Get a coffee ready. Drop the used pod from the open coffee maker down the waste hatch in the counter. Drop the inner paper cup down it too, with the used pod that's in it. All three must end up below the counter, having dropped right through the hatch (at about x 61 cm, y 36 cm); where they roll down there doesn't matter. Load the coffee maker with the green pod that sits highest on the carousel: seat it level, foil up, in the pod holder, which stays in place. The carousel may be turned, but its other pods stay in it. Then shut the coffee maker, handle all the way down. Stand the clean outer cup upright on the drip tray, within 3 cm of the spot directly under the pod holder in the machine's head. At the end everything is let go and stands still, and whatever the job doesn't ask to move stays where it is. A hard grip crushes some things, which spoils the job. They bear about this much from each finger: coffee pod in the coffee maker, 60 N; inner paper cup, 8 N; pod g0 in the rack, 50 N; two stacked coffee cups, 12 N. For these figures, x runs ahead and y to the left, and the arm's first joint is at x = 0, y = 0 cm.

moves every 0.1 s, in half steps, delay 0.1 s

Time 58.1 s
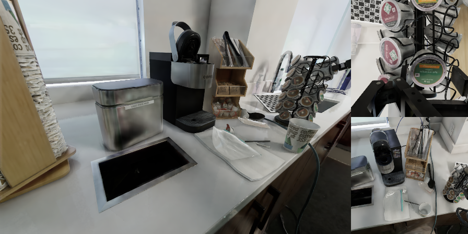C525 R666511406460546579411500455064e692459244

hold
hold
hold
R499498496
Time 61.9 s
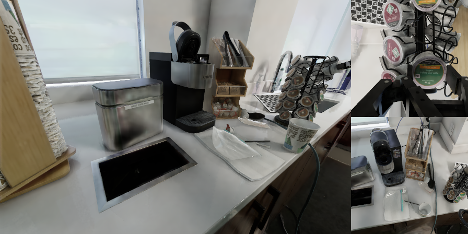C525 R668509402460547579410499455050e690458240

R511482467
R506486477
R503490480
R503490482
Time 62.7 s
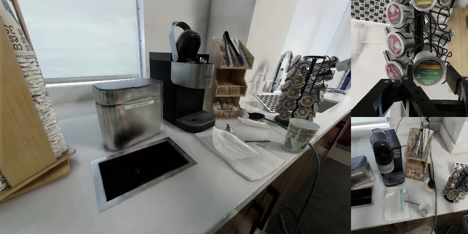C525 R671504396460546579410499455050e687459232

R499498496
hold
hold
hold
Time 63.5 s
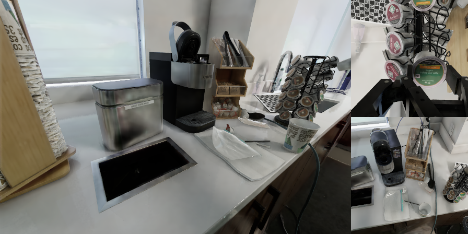C525 R671504395460547579411499455050e686459230

R447492489489500494490
R423490487486498489490
R413496486480500487490
R415504488478500484490
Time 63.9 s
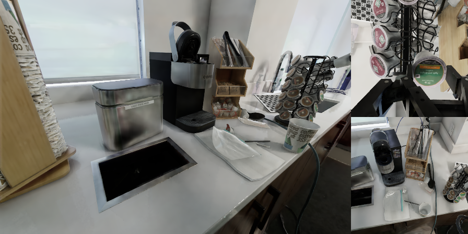C525 R662500393459549577412499453050e682457229

R440510494480502487490
R444510497480502487490
R440508496480502489490
R426502494480500489490
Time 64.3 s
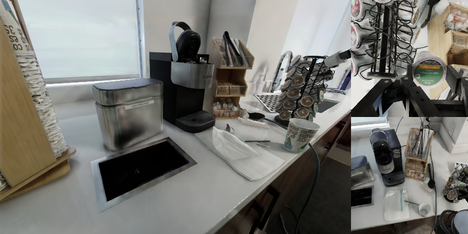C525 R650500390461558571412500452050e673451229

R441500498484500489490
R439500500484500489490
R435498501484500489490
R425492500482500489490
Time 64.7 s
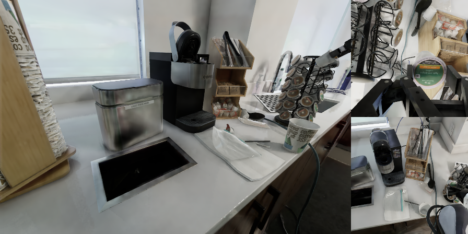C525 R639499388463566566413500451050e667448229

R440490504485500491490
R438490508484500489490
R431490511484500489490
R419488511482500489490
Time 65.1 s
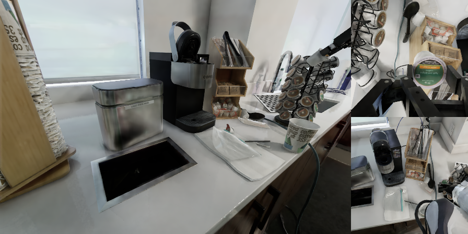C525 R628498385466573560413500450050e661445230

R435488514485500491490
R432488517485498491490
R428490518486498489490
R414488516484498489490
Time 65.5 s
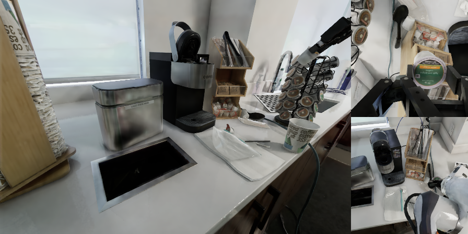C525 R617497384469578554414500449050e657442233

R428488518487498492490
R423488522485496491490
R419490523485496491490
R405488525483496491490
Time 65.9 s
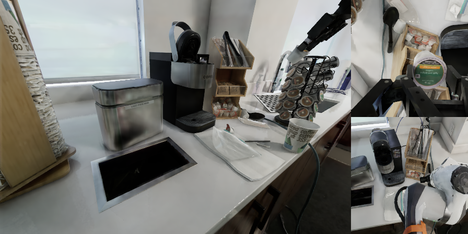C525 R606496384472583548414501448050e653440237

R417488525487496492490
R411490526485494491490
R406490527485494491490
R394490527483494491490
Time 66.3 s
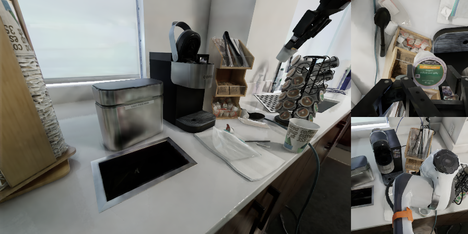C525 R596495384476588541415502447050e648437244

R410490528487494494490
R406492531487494494490
R401494532485492493490
R391492533485492493490
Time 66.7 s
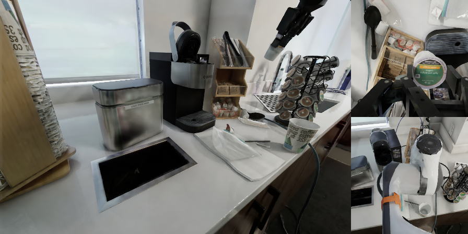C525 R584494385479591535416502445050e644435252

R406494529487492494490
R401494532487492494490
R397496534487492494490
R387494534485492491490
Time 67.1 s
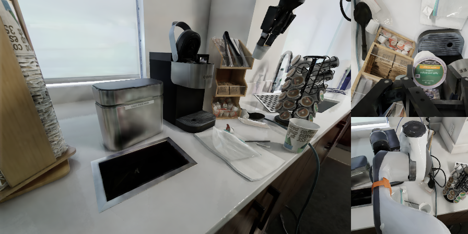C525 R573494387483594529418502443050e638434261

R402496530487492494490
R397498534487492494490
R395498535487492494490
R385498536485492491490
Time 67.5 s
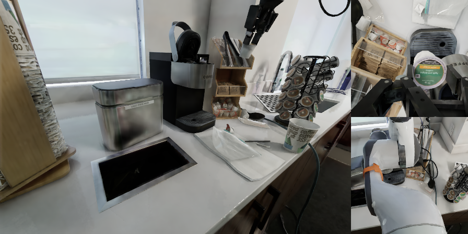C525 R562493389486596523419502441050e632435271

R398498530487492494490
R393500531487492494490
R389500532487492494490
R379498533485490493490
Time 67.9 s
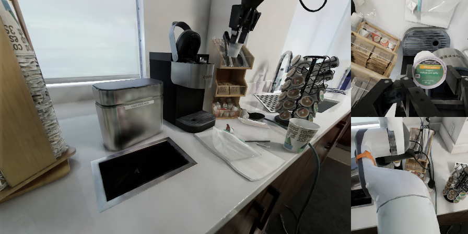C525 R551493392490598516421502439050e625437282

R394500529487492496490
R392502531487492496490
R396504529488492496490
R398504526488492496490
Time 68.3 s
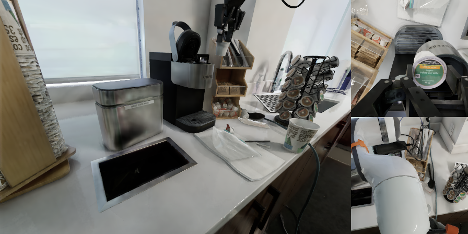C525 R540492394494599510422502437050e616443293

R403504522490492496490
R412506520492492499490
R424514518494492499490
R435520514496492501490
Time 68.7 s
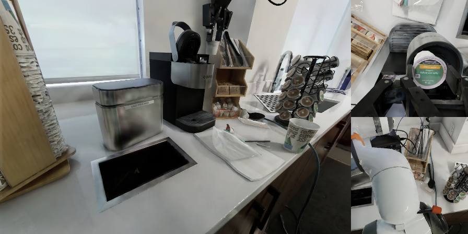C525 R532492397497600506423502436050e608451303

R444524509496494501490
R449524504496494501490
R451522500498494502490
R454522498498494502490
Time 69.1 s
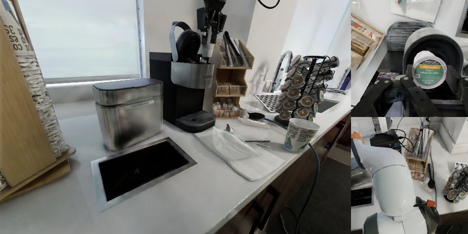C525 R529495399498600504423501436050e603456307

R454522496498492502490
R458518495498492502490
R461516493497494504490
R463512492497494504490
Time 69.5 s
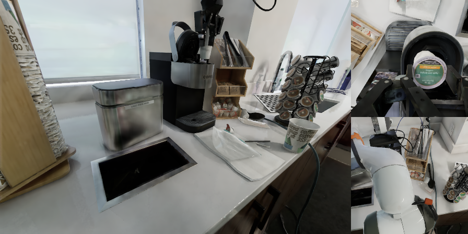C525 R527496399499600503423501436050e602458309

R465510492497494504490
R465508490499494504490
R465510490499494504490
R469510493497494504490
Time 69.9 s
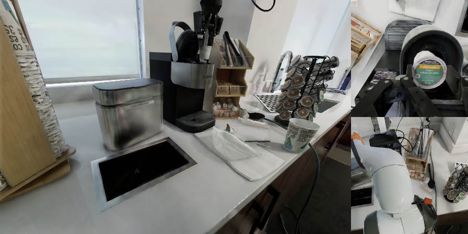C525 R526497399499600503424501435050e601459309

R476508496
R486504500
R496500501
hold
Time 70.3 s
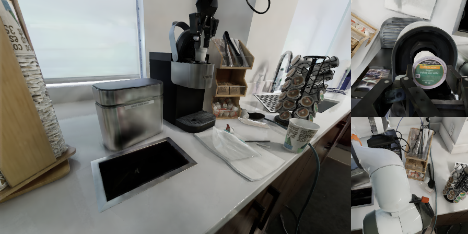C525 R523498399498600503425501434050e599460310

R503496496
R505498497
R506500499
R506500499
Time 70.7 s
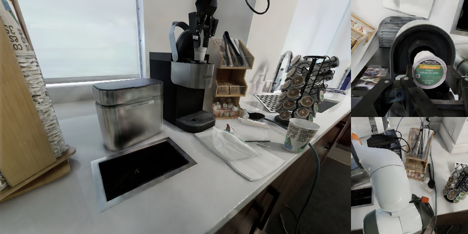C525 R522498398497600502425499434050e599461310

R504500499
hold
hold
hold
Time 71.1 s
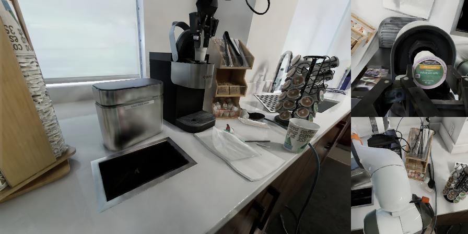C525 R522498399497600502425499434050e599461310

R502514498
R502528498
R502540498
R502546500
R502544500
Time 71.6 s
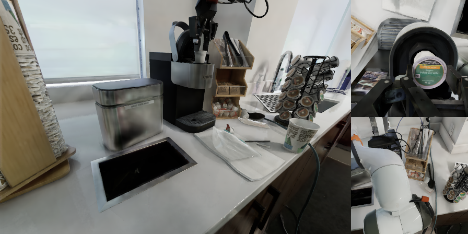C525 R522501398498600501425499433050e599461310

R504538499
R504532499
R505520497
R503516496
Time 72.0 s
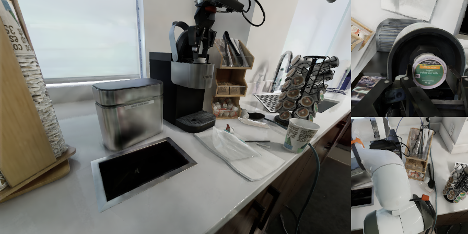C525 R522507399498600500425499433050e601459310

R503514496
R502516498
R502518498
R502518500
